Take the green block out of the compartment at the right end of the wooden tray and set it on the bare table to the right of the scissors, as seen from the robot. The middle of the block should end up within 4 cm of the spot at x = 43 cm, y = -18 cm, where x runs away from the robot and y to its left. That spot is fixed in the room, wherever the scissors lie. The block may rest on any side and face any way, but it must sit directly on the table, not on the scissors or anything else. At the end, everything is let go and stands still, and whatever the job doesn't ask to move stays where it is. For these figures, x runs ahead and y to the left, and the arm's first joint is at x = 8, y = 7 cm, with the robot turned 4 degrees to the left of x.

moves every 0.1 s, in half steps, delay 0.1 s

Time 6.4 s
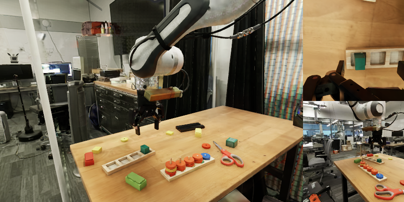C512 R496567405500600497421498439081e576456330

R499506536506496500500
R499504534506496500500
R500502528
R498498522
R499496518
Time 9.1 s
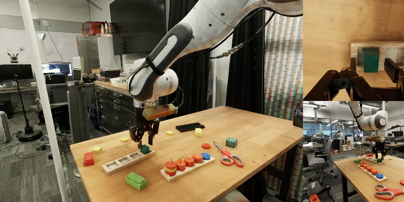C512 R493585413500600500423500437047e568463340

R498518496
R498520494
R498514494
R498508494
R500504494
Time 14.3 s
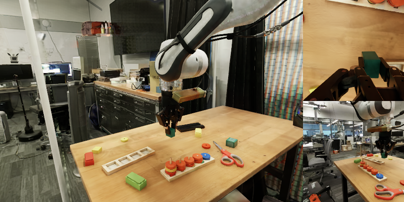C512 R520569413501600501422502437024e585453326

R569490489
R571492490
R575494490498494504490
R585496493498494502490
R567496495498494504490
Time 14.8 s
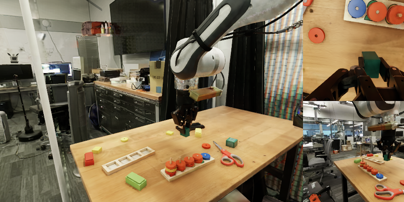C512 R535569412501600500422501438024e591451320

R570498498
R574500498500494502490
R584502499
R566502501
R568504501504496502490
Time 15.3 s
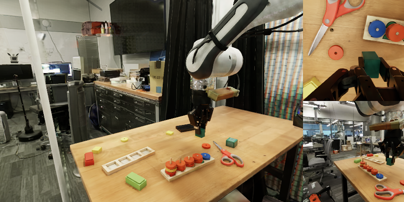C512 R550569411501600498422500438024e596450316

R574506504504494502490
R586508503504494502490
R568506505502494502490
R570508506502494502490
R572512506502494502490
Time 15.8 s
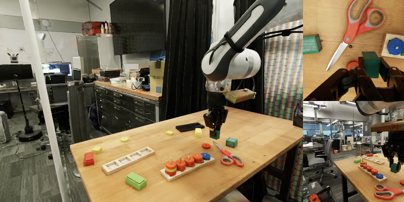C512 R564571411501600499422500438024e600450313

R584518507504494502490
R568514507504494502490
R568520507504494502490
R570524508504494500490
R574530508
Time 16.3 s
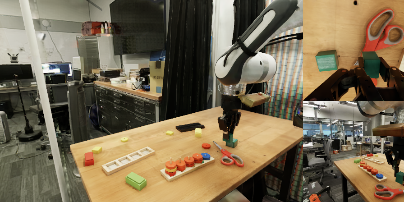C512 R577575410500600499422499438024e603450311

R563526509
R547532512
R531536513
R521540514
R519540516
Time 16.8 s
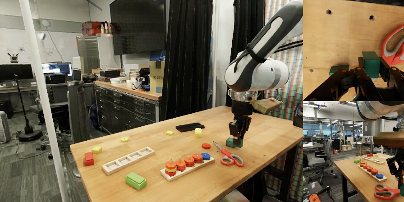C512 R586580409500600500422500437024e604450312

R517536517
R515528519
R511524519
R509522519
R507522517
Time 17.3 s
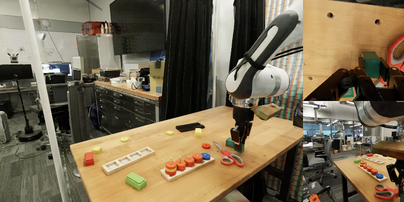C512 R588586409501600500422500437024e602450316

R505524516
R505522516
R503516516
R503510516
R503506516
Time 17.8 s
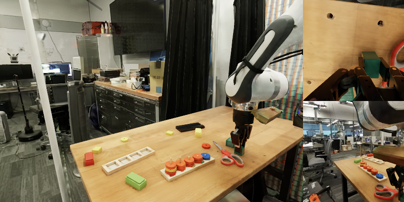C512 R588588409501600500423501437024e601450318

R503506516
R503506516
R503506514
R503506512
R503506512
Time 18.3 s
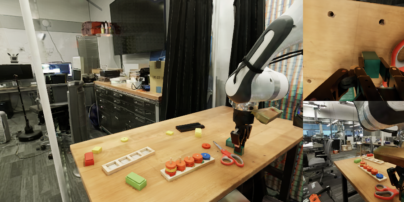C512 R588589410500600500423500436024e601450318

R503506510
R503506508
R504506504
R502506502
R502506498
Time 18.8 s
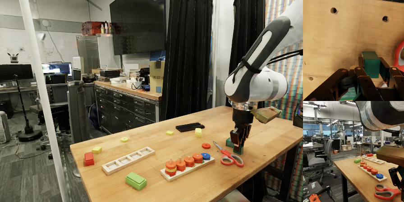C512 R588589412500600501423500436024e601450320

R502506498
R502506496
R502506496
R502506496
R502506496
R502506496
R502506496
R502506496498500500525
R502506496498500500525
R502506496498500500525
R500500500500500500518
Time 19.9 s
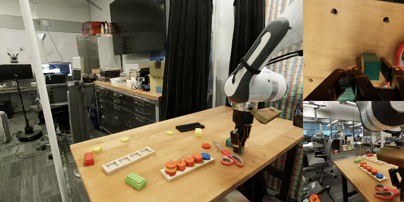C512 R589590411500600500423500436035e600450320

R496490504502500502510
R496486504
R496486504
R496488500
R496490496
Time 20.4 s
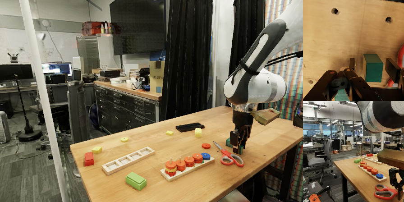C512 R589590412500600500423500436049e600451322

R496492494
R499496492
R499500490
R499502490
R501482490496500500515
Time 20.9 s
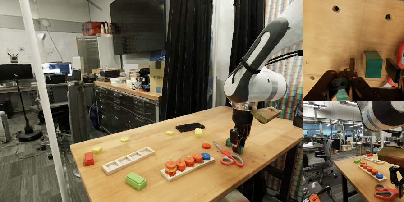C512 R589589412500600501423500436049e601450320

R500462494498500500515
R500426498500500498528
R502400504500500498520
R504380506500502496513
R506374506502504496505
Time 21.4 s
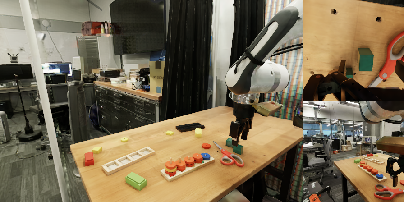C512 R588580411498600499424498435078e604450313

R507408507502504494500
R508446505502504494500
R510480505501504492500
R509498507499506490500
R509504509499506490500
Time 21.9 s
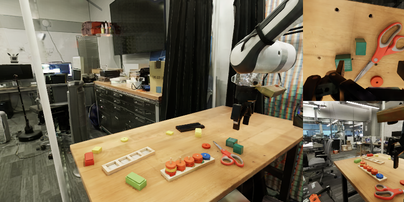C512 R588566410496600500425497434081e608450303

R509504509499506490500
R507504509499504492500
R505502508
R503500508
R502500506
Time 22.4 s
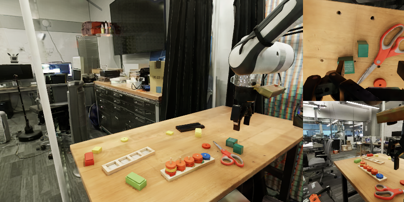C512 R589567411500600500423500436081e607450304

R502498504
hold
hold
hold
hold
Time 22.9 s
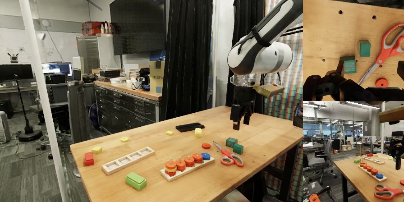C512 R589567412501600499423500436081e606450305

hold
hold
hold
hold
hold
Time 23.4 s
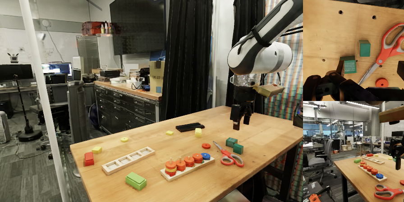C512 R589567412501600499423500436081e606450305

hold
hold
hold
hold
hold
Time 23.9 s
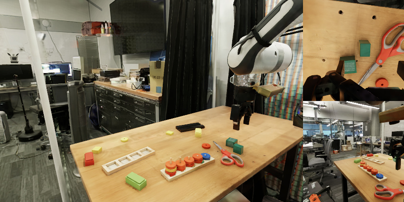C512 R589567412501600499423500436081e606450305

done
